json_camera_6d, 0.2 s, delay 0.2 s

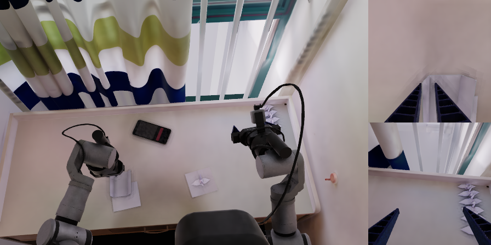R 235 7 1153, -16 -45 88, 98 -19 8, 103. L -283 208 1251, 0 35 94, 99 -12 5, 23. Camera 1228, -1 -45 -89
{"right": {"position": [0.235, 0.007, 1.153], "rotation": [-0.131, -0.874, -0.467, 0.979, -0.188, 0.078], "gripper": 0.103}, "left": {"position": [-0.283, 0.208, 1.251], "rotation": [-0.129, -0.928, 0.348, 0.992, -0.121, 0.045], "gripper": 0.023}}

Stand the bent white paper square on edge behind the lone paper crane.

{"right": {"position": [0.235, 0.007, 1.153], "rotation": [-0.131, -0.874, -0.467, 0.979, -0.188, 0.078], "gripper": 0.103}, "left": {"position": [-0.287, 0.201, 1.238], "rotation": [-0.132, -0.944, 0.302, 0.991, -0.123, 0.047], "gripper": 0.000}}
